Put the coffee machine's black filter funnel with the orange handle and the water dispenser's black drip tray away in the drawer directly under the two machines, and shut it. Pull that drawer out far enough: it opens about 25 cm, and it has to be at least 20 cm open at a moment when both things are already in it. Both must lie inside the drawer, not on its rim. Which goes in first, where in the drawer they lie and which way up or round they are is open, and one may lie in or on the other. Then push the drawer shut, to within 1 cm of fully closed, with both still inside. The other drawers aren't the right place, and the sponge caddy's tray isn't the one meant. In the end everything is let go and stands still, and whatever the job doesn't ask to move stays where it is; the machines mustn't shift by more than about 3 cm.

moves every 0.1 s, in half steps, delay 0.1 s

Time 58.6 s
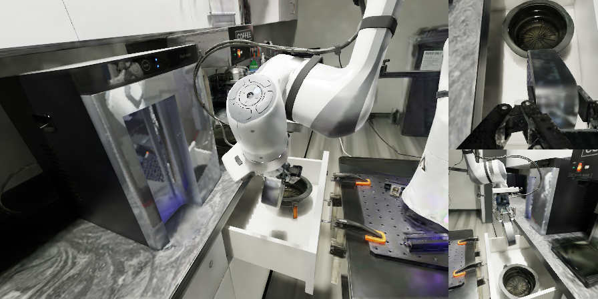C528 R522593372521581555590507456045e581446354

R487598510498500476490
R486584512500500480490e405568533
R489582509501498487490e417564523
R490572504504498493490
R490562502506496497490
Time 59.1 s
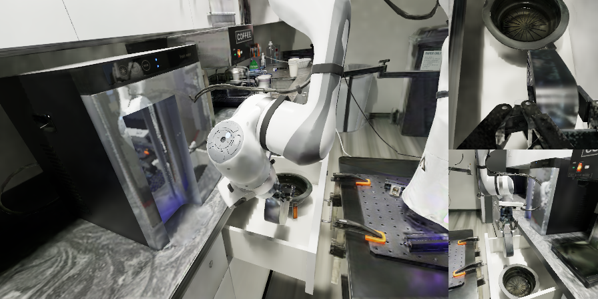C528 R522610374532580550588494453045e564457363

R490548499504496498490
R490538499504496498490
R489532500504496501490
R489522500504494501490
R492520500504494501490
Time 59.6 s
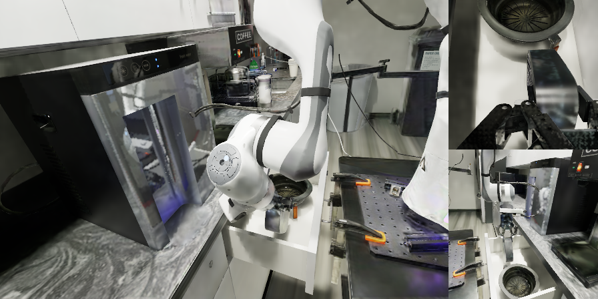C528 R522618374534579551588493453045e557464365

R493518499
R493518499
R493520499
R491522497
R491522497
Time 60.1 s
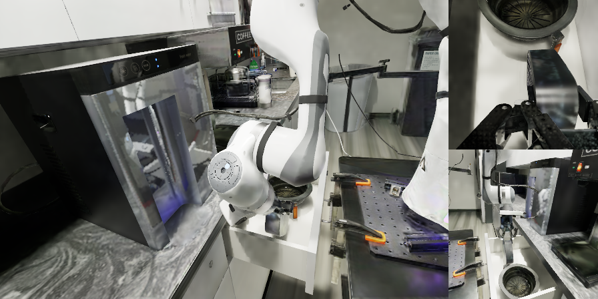C528 R522621374534579552588493453045e555466365

R491518497
R491512497
R491506497500496503521
R493504499502496504521
R493502499502496504521
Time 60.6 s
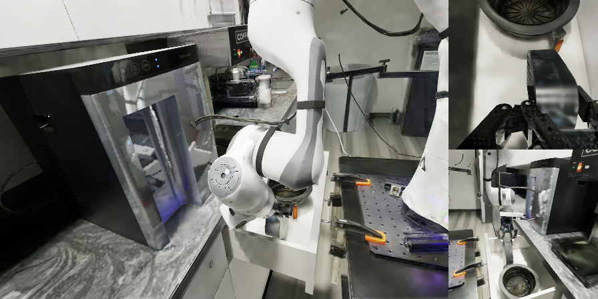C528 R522623374534579552588493453049e553468365

R496502499501496501514
R499502499500498500505
R500500497
R500500500
hold
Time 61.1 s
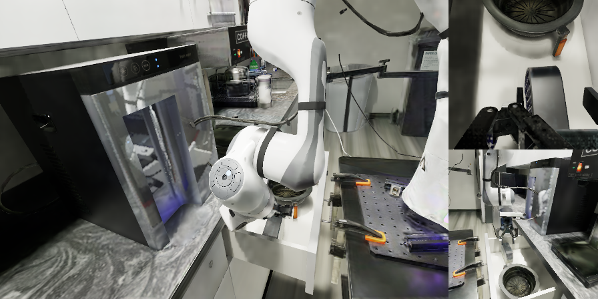C528 R521624373532579553589494455066e553468365

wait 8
R501498499
R501494499
R506478500484500502460
R508464500470502505460
R517448505458504507460
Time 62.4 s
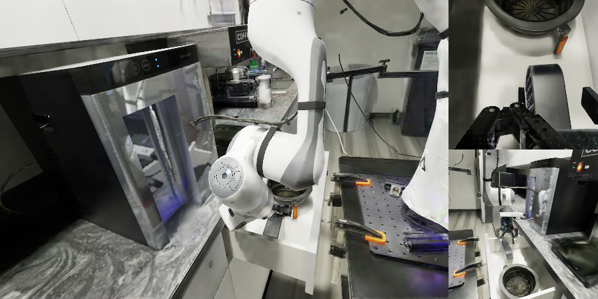C528 R520624373531580550589494455058e554467366

R527432509451506505460
R531424511449504507460
R534424505449502507466
R558428500455502504476
R582434495460500501486
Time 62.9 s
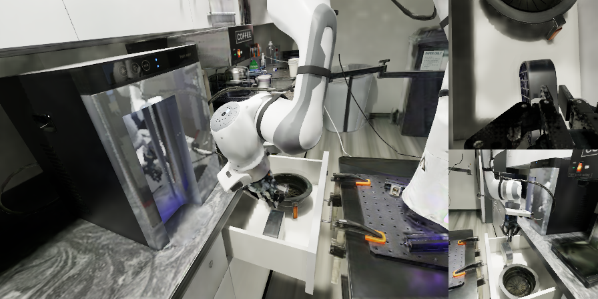C528 R521616375529593522587484454010e568457372

R575450494472498501500
R588464493486496497500
R596474489496496496500
R604480486501496493500
R610480489503496491500
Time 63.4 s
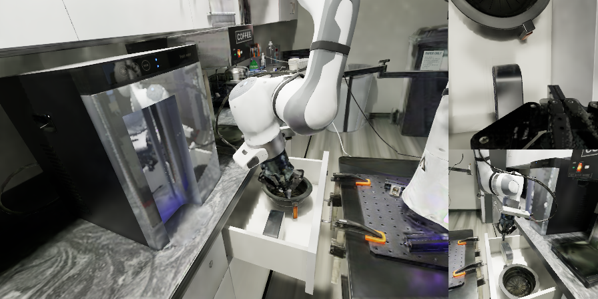C528 R534610374530595509587476457000e579450371

R612480493503496491500
R610480498504496493500
R607482492503498494500
R607486486
R589498483
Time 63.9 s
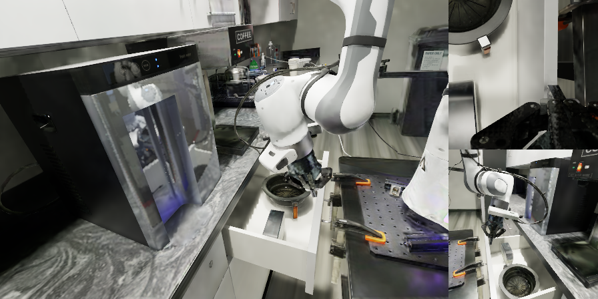C528 R552609372536593510586472458000e585446365

R572510486504498501500
R545526493
R527540501504500504500
R514552503503502506500
R507560498499504504500
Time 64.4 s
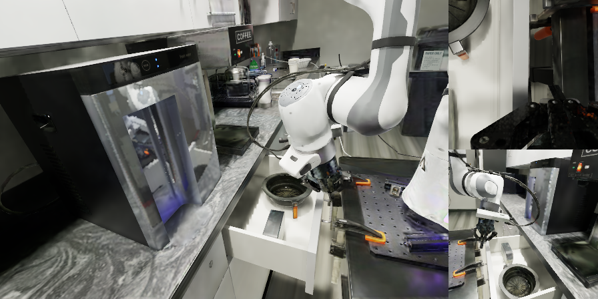C528 R561612370534593514588474459000e586445364

R493550499500504506500
R476536502502504507500
R465522508504502510500
R459514514506502511500
R455510518509502514500
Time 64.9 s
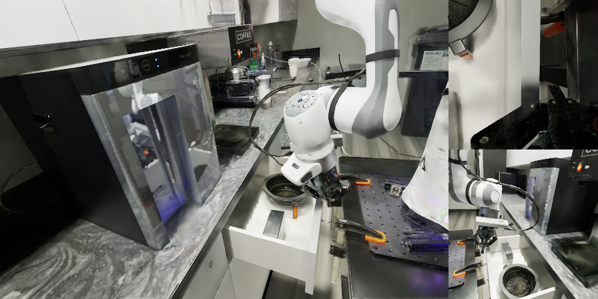C528 R560619371530594514588478458000e580450373

R447508521510502518500
R424510533515500528500
R408510542518500536500
R393510548524502542500
R388508550526504545500
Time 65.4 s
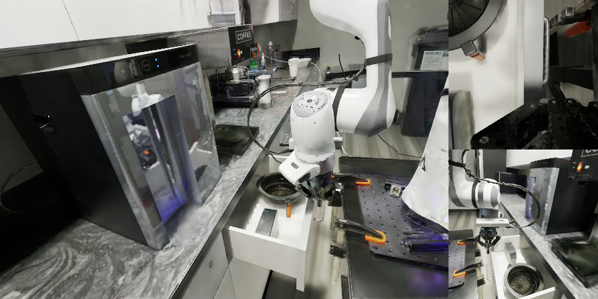C528 R553621375517596521590494457000e578452374

R385508551529504547500
R382506551531504549500
R381504552532506550500
R379504553535506550500
R377502554535506553500
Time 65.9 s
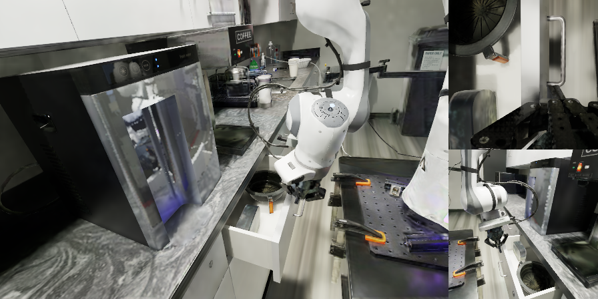C528 R538622382491593537587525457000e573455375

R377500554535506553500
R377498551534504554500
R378498549534504554500
R381498549532504553500
R389498543529504550500
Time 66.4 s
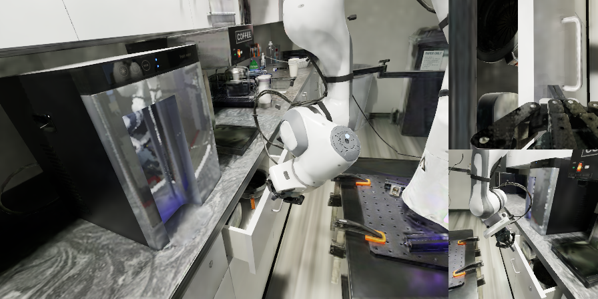C528 R521623390467577555574557464000e565460375

R406496535525502540500e446546498
R419496530516502529500e460536498
R430496524510500521500
R440494522507500518500
R451492519506500514500
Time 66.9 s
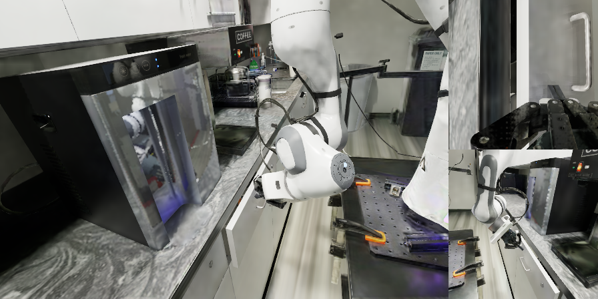C528 R509623396456564563561573470000e558467376

R455492518506500511500
R458492515506500511500
R458492515506498511500
R456492516506498511500
R456492516506498511500
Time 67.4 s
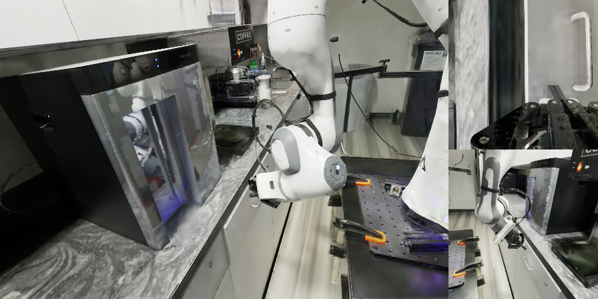C528 R505623397454562564559575470000e557468377

R458492515506498511500
R462492514506500511500
R468492511506500508500
R473492508506500508500
R476492508506498508500
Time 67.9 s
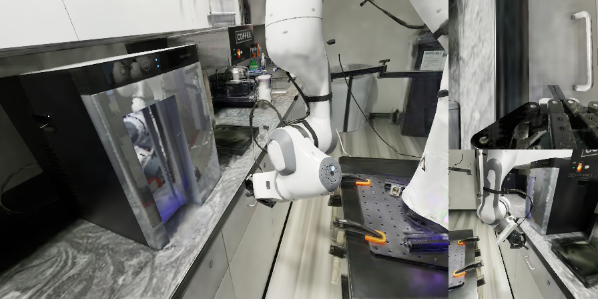C528 R503623399453561564558576471000e556469377

R476492508506498508500
R476492508504498507500
R477490506504498507500
R477490506504500507500
R476490508504500507500
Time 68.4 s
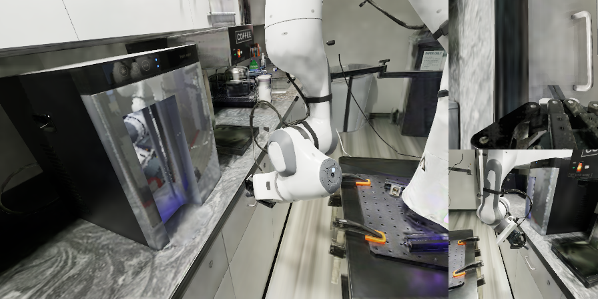C528 R503624399453560565558576471000e556469377

R496482499504500507500
R514472491504498507500
R532464484504498507500
R550458476503498506500
R567432465498498496540
R574408457494500486540
R581388453490502479540
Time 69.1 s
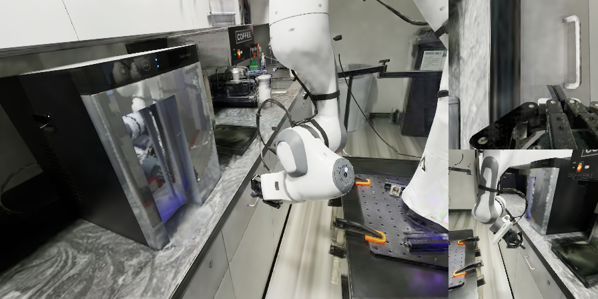C528 R508621395453561564558576471007e559466374

R585374454490500473540
R569394472494500480540
R551422490500500489540
R540454502503500491540
R531480505503502491539
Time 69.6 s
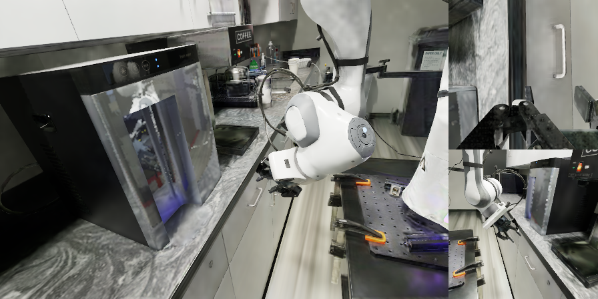C528 R516606388458568560565568467053e574451364

R527490504501502493530
R521494504501502493520
R516492504501502496512
R509490503
R504492501
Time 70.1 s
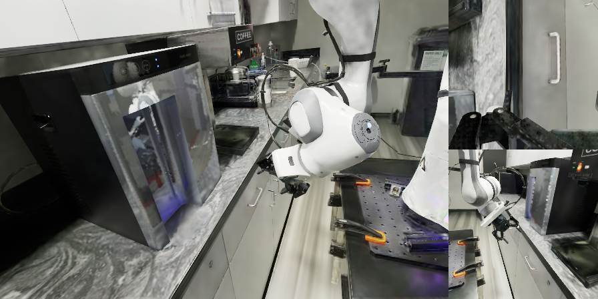C528 R519606388461569561567567467088e577449363

R500494500
hold
hold
hold
hold
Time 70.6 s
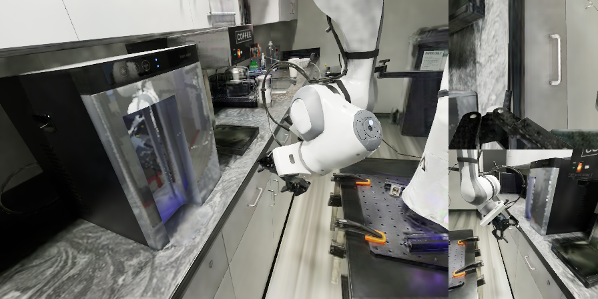C528 R520604388461569561567567467088e578448363

hold
hold
hold
hold
hold
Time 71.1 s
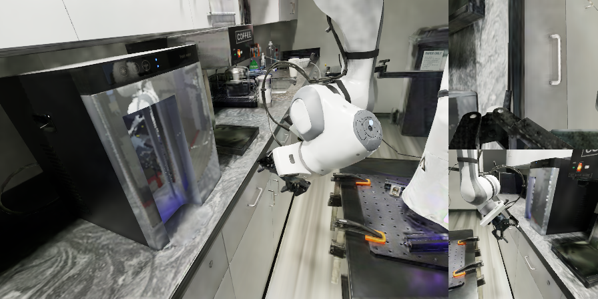C528 R520604388461569561567567467088e578448363

hold
hold
hold
hold
hold
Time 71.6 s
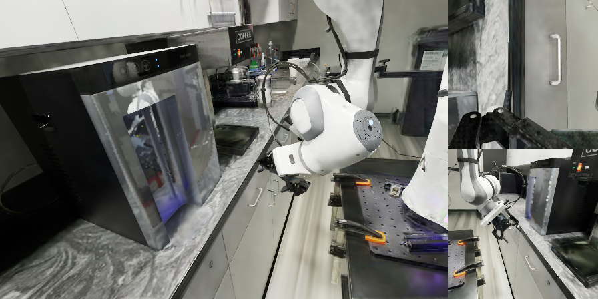C528 R520604388461569561567567467088e578448363

hold
hold
hold
hold
hold
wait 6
done
